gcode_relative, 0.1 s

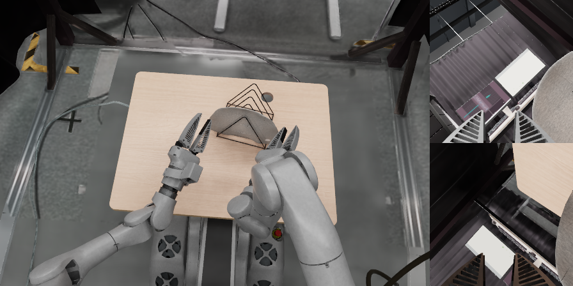R 595 -197 253, 89 -40 -21, 17 73 -66, 34. L 625 79 231, 91 -34 23, -10 -72 -69, 35. Camera 10 12 1300, 45 2 -89, 7 -100 2

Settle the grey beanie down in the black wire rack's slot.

M2
